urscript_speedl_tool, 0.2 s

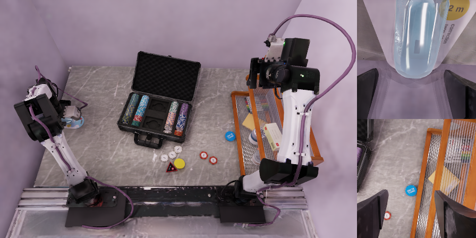R 316 584 528, -10 66 74, 99 1 13, 60. L -581 933 554, -15 99 1, 6 2 -100, 86. Camera 951, 4 85 52, 100 -4 0

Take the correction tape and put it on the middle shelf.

speedl(in_tool([0.000, 0.000, 0.000, 0.00, 0.00, 0.00]), a=5) # right
rq_move(78) # right
speedl(in_tool([0.003, -0.001, 0.003, 0.00, 0.00, 0.00]), a=5) # left
rq_move(0) # left
